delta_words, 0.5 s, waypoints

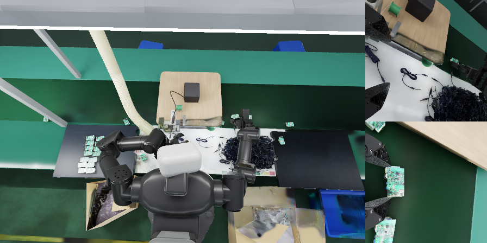R 401 1392 606, -9 75 65, 99 0 14, 56. L 8 1169 351, 49 72 50, 38 34 -86, 75. Camera 1407, -1 92 39, 100 1 0

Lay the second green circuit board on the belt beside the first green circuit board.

R down 9 near 1 tipaway 0 open 13 L right 0 tipaway 0 open 1
